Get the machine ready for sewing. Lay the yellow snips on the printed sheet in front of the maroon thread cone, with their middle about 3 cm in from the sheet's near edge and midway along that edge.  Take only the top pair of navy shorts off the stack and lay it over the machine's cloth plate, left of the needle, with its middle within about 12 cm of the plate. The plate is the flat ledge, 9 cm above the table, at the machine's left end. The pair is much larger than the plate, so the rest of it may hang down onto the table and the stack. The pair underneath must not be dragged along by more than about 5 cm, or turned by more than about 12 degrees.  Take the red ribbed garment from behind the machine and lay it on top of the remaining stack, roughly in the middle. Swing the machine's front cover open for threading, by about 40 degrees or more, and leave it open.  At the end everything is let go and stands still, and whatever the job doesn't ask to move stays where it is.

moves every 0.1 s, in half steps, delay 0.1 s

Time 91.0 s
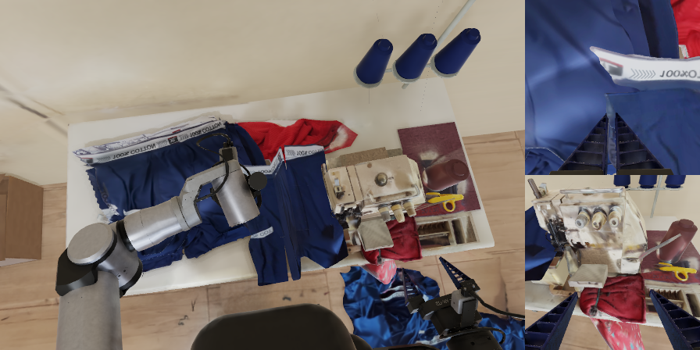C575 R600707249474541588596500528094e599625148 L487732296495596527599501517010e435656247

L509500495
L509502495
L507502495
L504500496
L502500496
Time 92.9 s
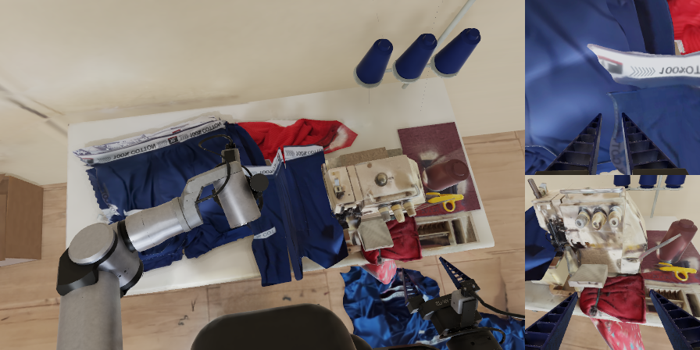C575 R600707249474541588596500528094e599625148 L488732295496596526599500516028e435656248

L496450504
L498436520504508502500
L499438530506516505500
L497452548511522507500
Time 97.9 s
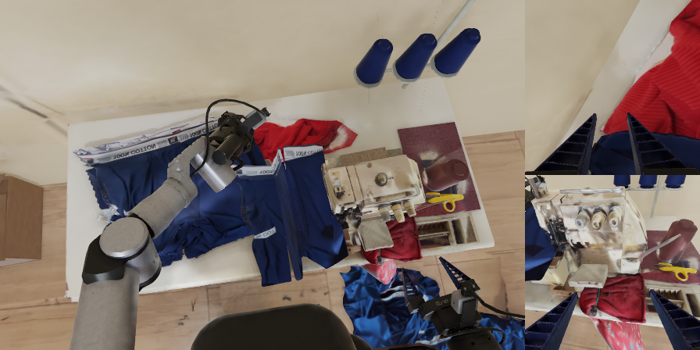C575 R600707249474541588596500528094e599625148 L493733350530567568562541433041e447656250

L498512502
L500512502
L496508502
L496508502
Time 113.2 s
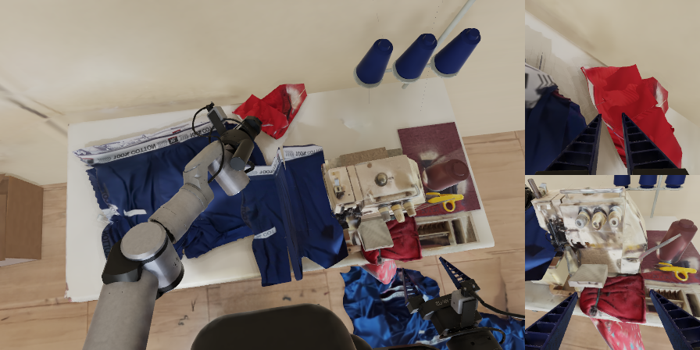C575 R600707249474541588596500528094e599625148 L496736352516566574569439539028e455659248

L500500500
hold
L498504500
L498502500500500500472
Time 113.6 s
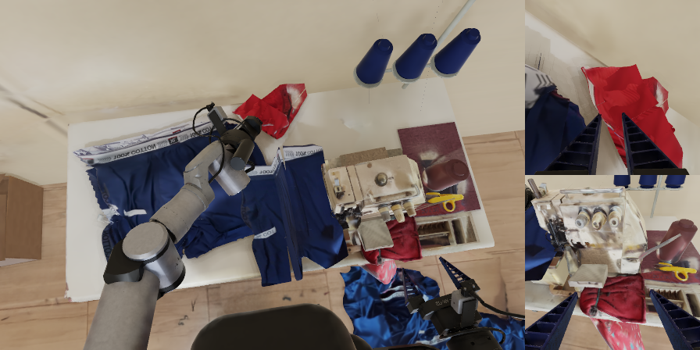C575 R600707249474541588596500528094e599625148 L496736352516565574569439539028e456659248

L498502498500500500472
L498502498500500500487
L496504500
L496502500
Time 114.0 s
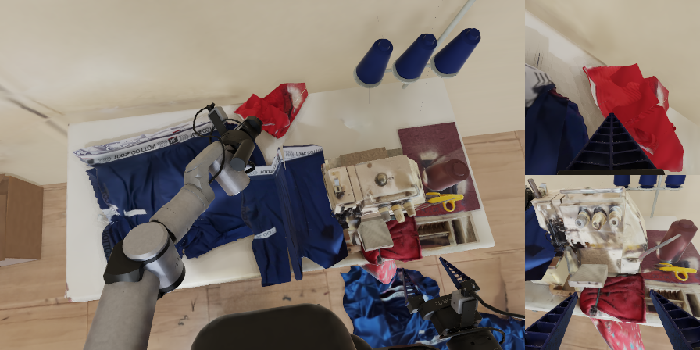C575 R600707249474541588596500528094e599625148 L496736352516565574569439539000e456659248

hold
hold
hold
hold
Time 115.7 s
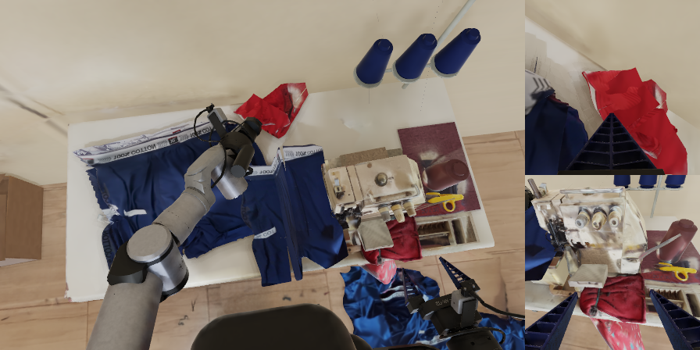C575 R600707249474541588596500528094e599625148 L496737353517561577569436535000e458661247

L502506496
L503506492
L503504490
L501504488
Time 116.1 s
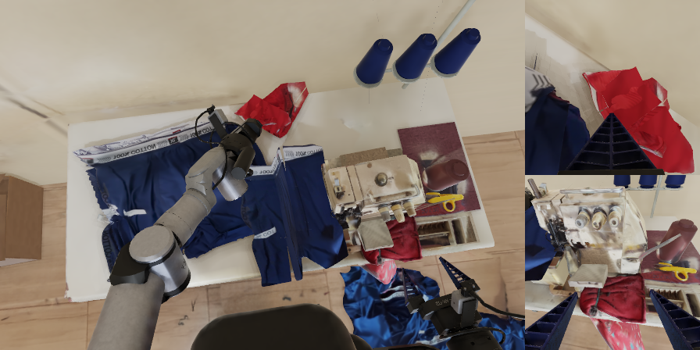C575 R600707249474541588596500528094e599625148 L496737353517561578569436534000e458661246

L501502488
L501502486
L501502488
L501502488
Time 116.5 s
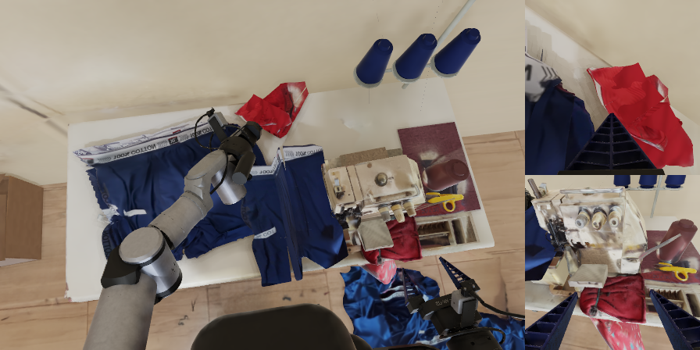C575 R600707249474541588596500528094e599625148 L496737350517561578569436535000e453663246

L499502488
L499502488
L499502488e484496502
L499502490e486494503
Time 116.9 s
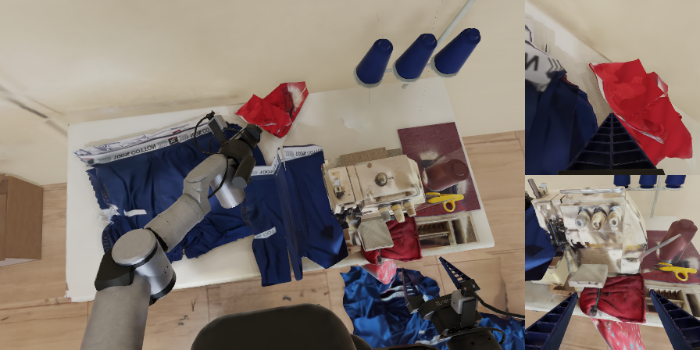C575 R600707249474541588596500528094e599625148 L496737348517561578568436535000e450664245

L500500500500500500500
L500500500500500500500
hold
hold
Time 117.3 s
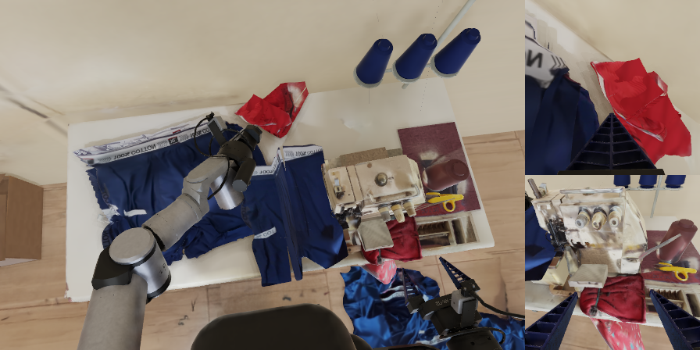C575 R600707249474541588596500528094e599625148 L496737348518561578568436535000e449663245

hold
hold
L500494504502502504514
L499486508501504506510
L497482510501506508506
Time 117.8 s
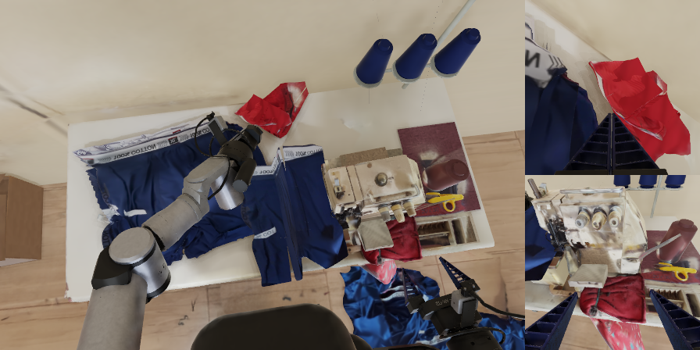C575 R600707249474541588596500528094e599625148 L497737348518561578570437534007e448663246

L495488508501504506500
L503490512504504504518
L502492516503506506518
L502490518501506506510
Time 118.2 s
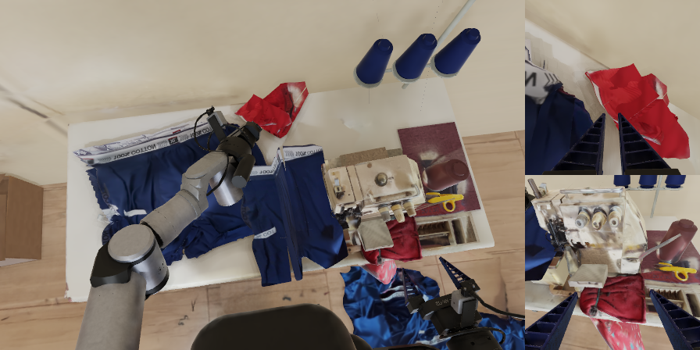C575 R600707249474541588596500528094e599625148 L495735350517560578574440531023e449661247

L503494514502502504512
L503500510502500502511
L504508504
L500512502
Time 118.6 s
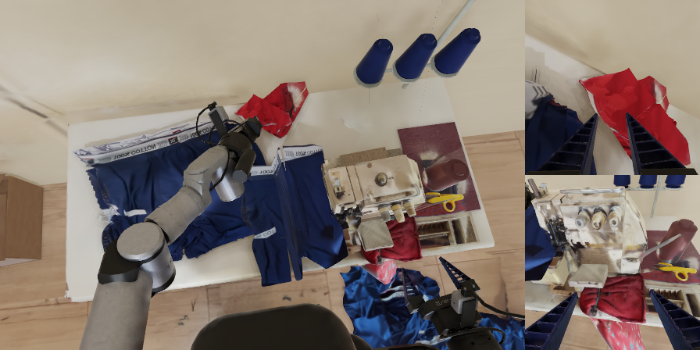C575 R600707249474541588596500528094e599625148 L496734353517560578576441529038e453660248

L500514498498500500489
L498518496498500500489
L500512496498500500495
L501512494498500500491
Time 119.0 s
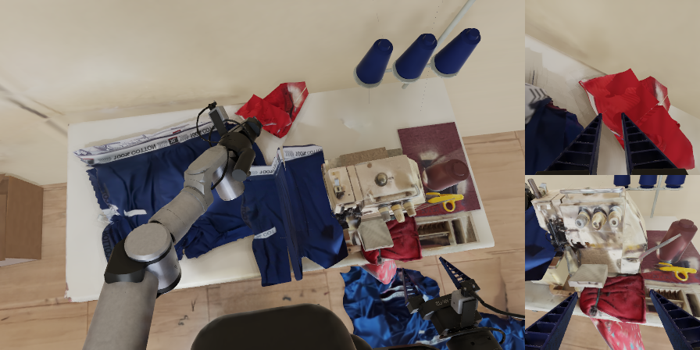C575 R600707249474541588596500528094e599625148 L496735353517560578576441528027e456660247

L501516494498500500492
L502514496
L500514496500500500494
L500514496500500500495
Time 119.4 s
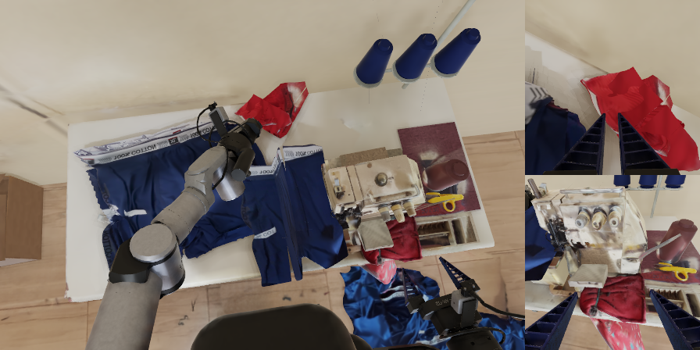C575 R600707249474541588596500528094e599625148 L496737353517560578576441528017e458660247

L501512494498498500486
L501510494498498500489
L502506496
L502504496
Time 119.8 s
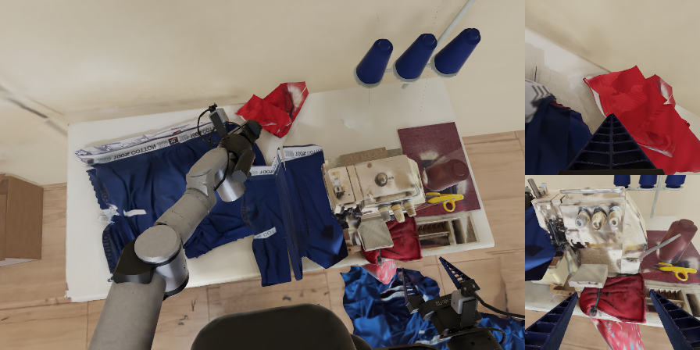C575 R600707249474541588596500528094e599625148 L495738353517560578576441529000e459661246

L502504496
L502504496
L500502498
hold
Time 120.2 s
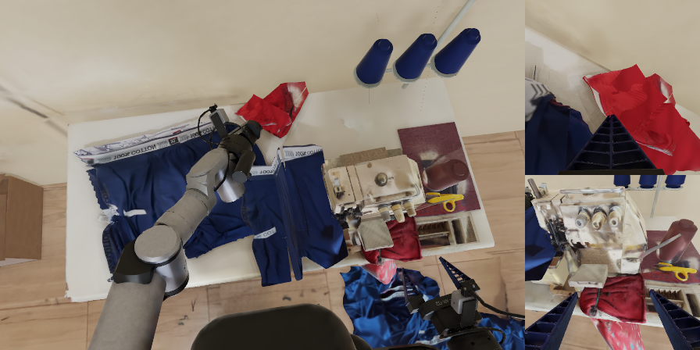C575 R600707249474541588596500528094e599625148 L496738353517560578576441528000e459661246

hold
hold
L500498498500500500514
L500492498500500500507
L500492498
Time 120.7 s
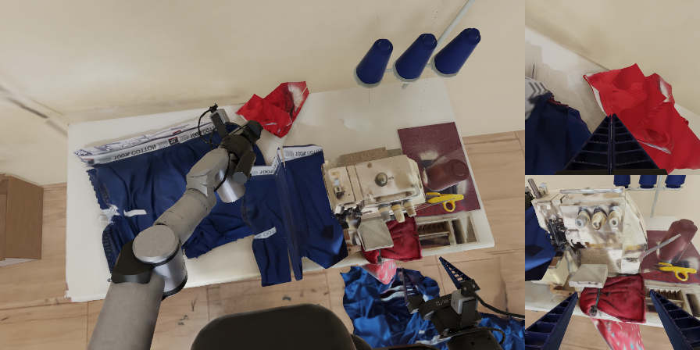C575 R600707249474541588596500528094e599625148 L496738352517560578576441528006e458661247

L496492500
L500486502
L502484502
L504484502
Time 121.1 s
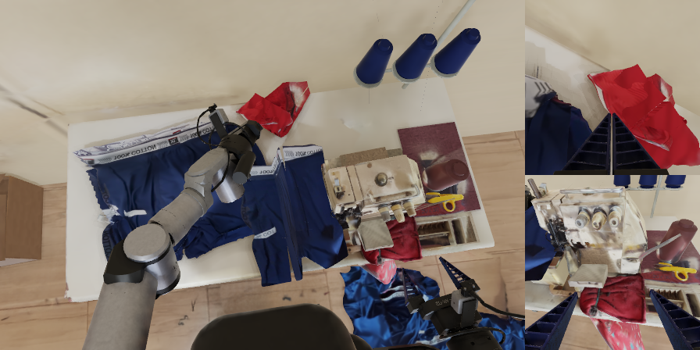C575 R600707249474541588596500528094e599625148 L495737352517560578576441529005e454661247

L502484502
L500488502
L504488504500500496522
L506488505501498494522
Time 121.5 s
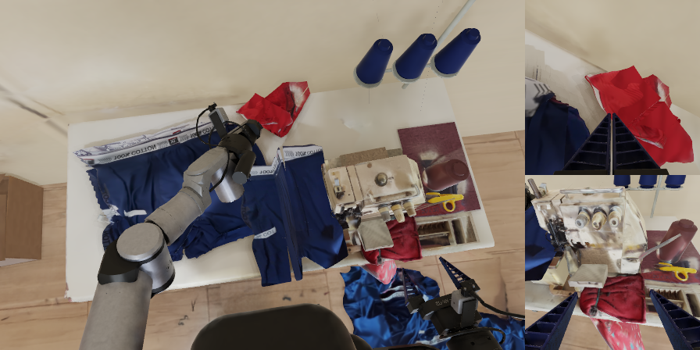C575 R600707249474541588596500528094e599625148 L496735352517560578575441529010e452660247

L503484506503496492511
L503484506503496492500
L504486504501496494500
L504486504501496492500
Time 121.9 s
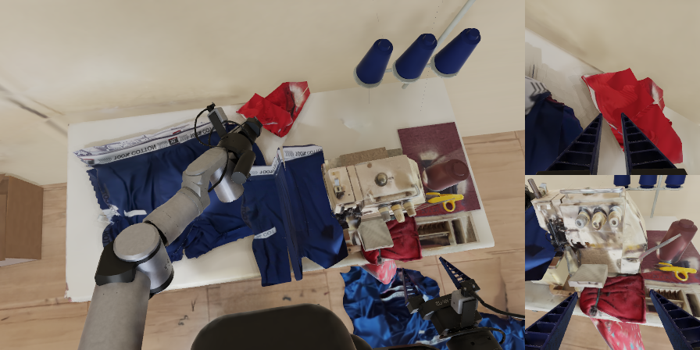C575 R600707249474541588596500528094e599625148 L496733352518559579571437531026e451660247

L504486504503498494500
L506492505502500498522
L512496505500500498522
L514496505500500498512
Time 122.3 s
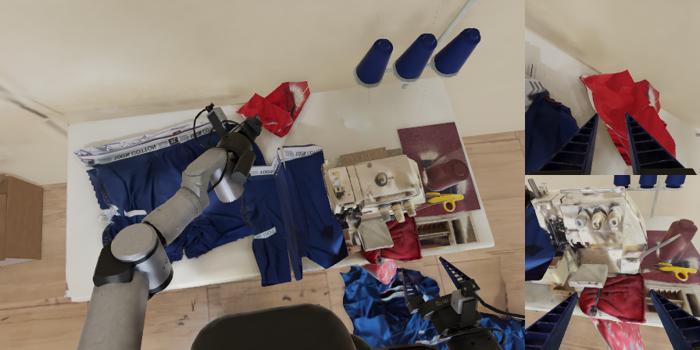C575 R600707249474541588596500528094e599625148 L497732352518558579569435532042e451661247

L511494507
L512494505
L508498505
L506502505
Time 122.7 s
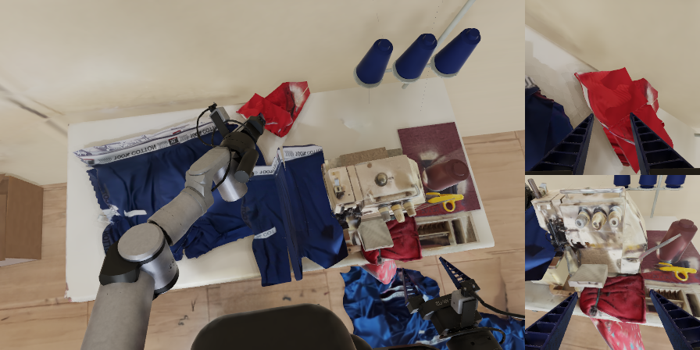C575 R600707249474541588596500528094e599625148 L499732353519558579568434533048e454660247

L502504504
hold
L502502502502502502492
L502506502502502502492
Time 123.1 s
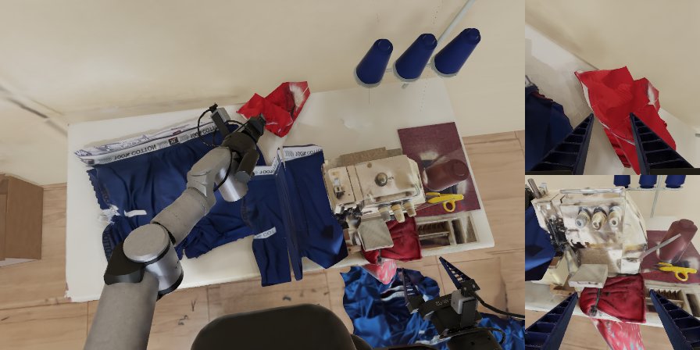C575 R600707249474541588596500528094e599625148 L499734353519558579568434532047e456661247

L502508502
hold
L498506500500500500490
L498508500500500500491
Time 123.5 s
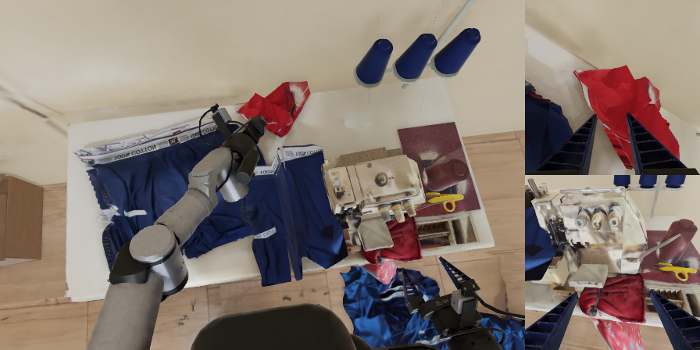C575 R600707249474541588596500528094e599625148 L499735353519558579568434531038e458661247

L500506500500500502465
L502502500500500502470
L502496502500500500485
L504494502
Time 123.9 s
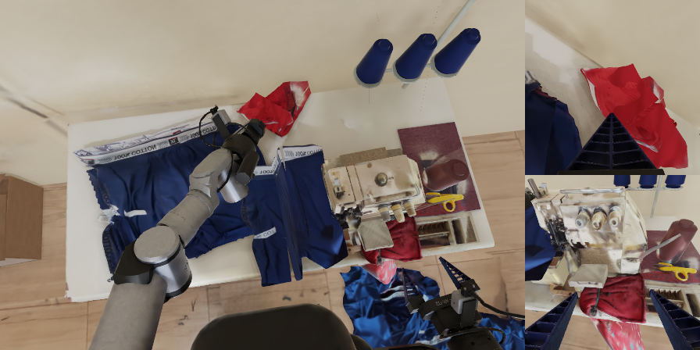C575 R600707249474541588596500528094e599625148 L499737353519558579568434532000e460661246

L504494502
L500494504
L500496504
hold
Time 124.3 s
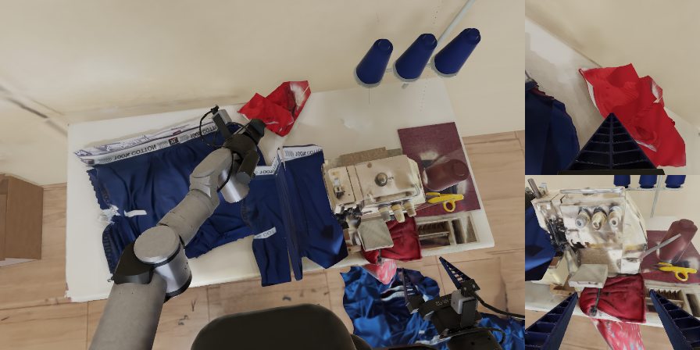C575 R600707249474541588596500528094e599625148 L499736353519558579568434532000e460661246

hold
hold
hold
R504470502500498500494 L497476490
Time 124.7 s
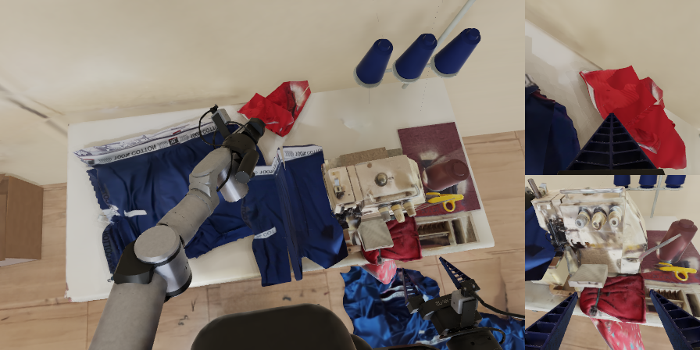C575 R600707249474541588596500528094e599624148 L499736353519558579568434532000e458661246

R506442505502498502494 L492450483
R505412507504498500487 L484436476500502500514
R507396507504498500490 L485436468500504502506
R506424505502496500485 L480458476500504504505
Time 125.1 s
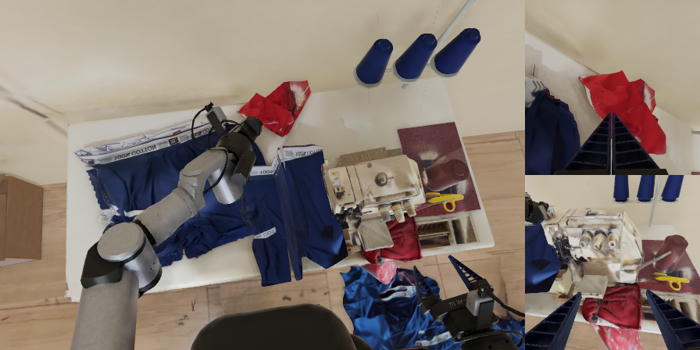C575 R601694250473539588596501529083e598616147 L496726350518558579570436532006e444659248

R502460502500498498489 L483480484
R502472502500500500494 L481488488500502504500
R502470502 L475490488499502506500
R502470500 L477490488499502506500
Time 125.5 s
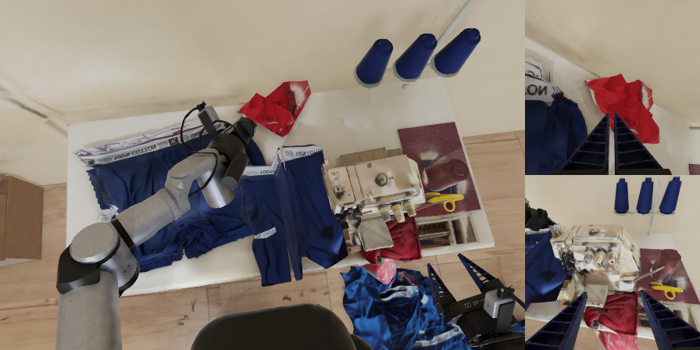C575 R602684251472538588595501530070e596607148 L492721346518559579572438530008e434656247

R502470500502498500500 L477488490499502506500
R502470502 L477488490
R504474502 L477488490500502504500e475498492
R502472502502500500489 L477490490497502506507
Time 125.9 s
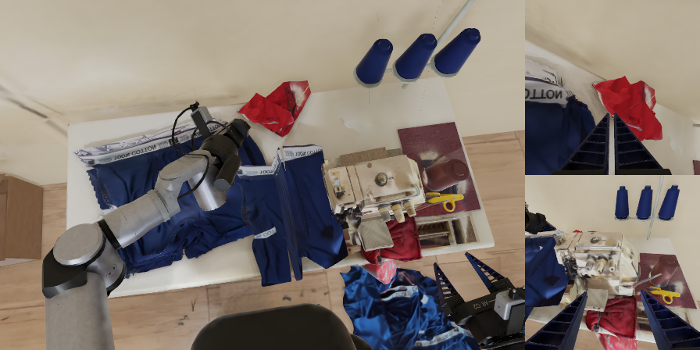C575 R602678251471538588595501531070e595603148 L487718344517560578575440529008e429654246

R502470502502500500489 L477490490498502504507
R502470500500500500494 L475486492500502504500
R502472500 L475488490499502506500
R504472502502498500500 L475488490499504506500
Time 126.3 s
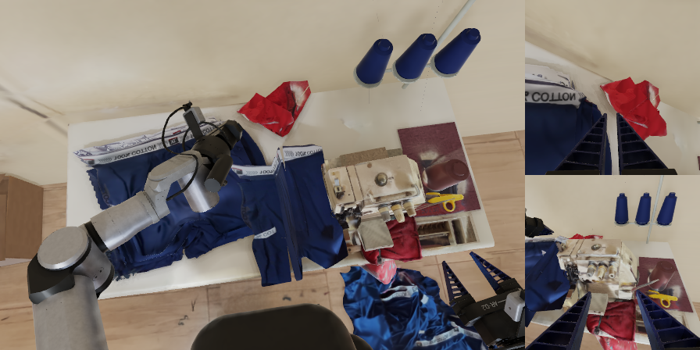C575 R602672252471537588595501531060e593599148 L483716342516561577577443528015e424652245

R504470502 L475488490499504506500
R504470500 L475488490499502506500
R504472500 L479490490499502506500
R502474502502500500490 L477490490499502506507e479498488
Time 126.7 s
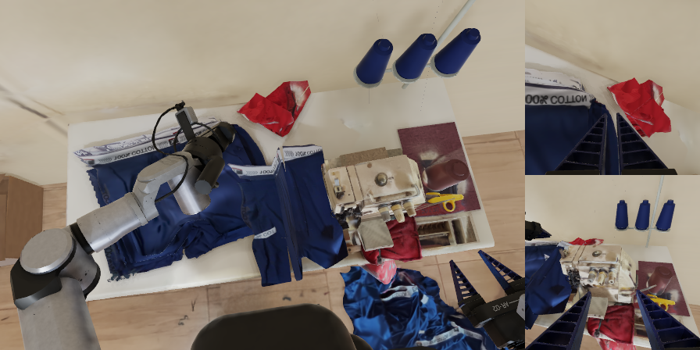C575 R603666252470536588595501532060e591596149 L478714340516562577580447527015e419649244

R502472502502500500490 L475488490499502506507e477498488
R502470502500500500494 L475488490
R502470502 L473488489500502504500
R502472502502498500500 L473490489499502506500
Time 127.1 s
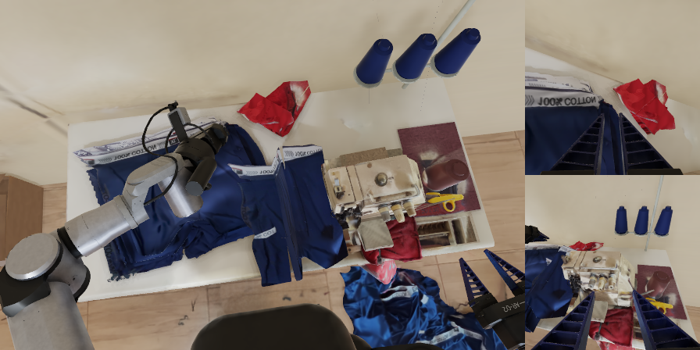C575 R603660253470536589595501532050e589593149 L473712337515563576583450525021e415648242

R502472500 L475490490499502506500
R506470501 L477488490499504506500
R504472500 L475488490499502506500
R502486500 L475490490499502506507
